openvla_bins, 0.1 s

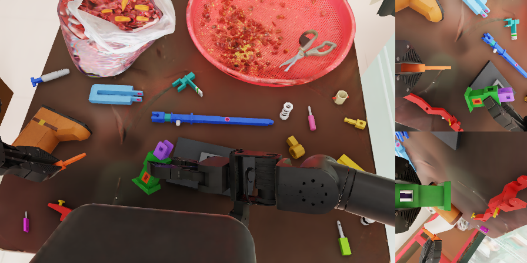R -91 75 737, -88 -8 47, -48 15 -86, 34. L -309 75 697, 50 25 83, 46 74 -50, 13. Camera 819, 0 -45 -89

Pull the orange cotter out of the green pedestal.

129 129 128 136 124 122 52 127 131 140 131 127 131 0
